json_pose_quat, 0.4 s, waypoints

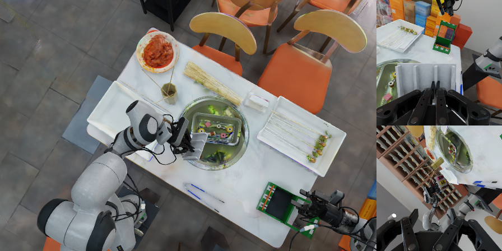R 464 -301 316, -7 99 -13, -65 -14 -75, 76. L 412 168 229, -3 -80 -60, -95 -17 28, 7. Camera 352 144 1475, 12 8 -99, 52 -85 0
{"right": {"position": [0.464, -0.301, 0.316], "rotation": [0.610, -0.712, 0.240, 0.252], "gripper": 0.076}, "left": {"position": [0.412, 0.168, 0.229], "rotation": [0.373, 0.723, -0.526, 0.248], "gripper": 0.007}}

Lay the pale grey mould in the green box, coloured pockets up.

{"right": {"position": [0.479, -0.181, 0.308], "rotation": [0.694, -0.704, 0.051, 0.145]}, "left": {"position": [0.428, 0.053, 0.265], "rotation": [0.457, 0.630, -0.467, 0.420], "gripper": 0.003}}
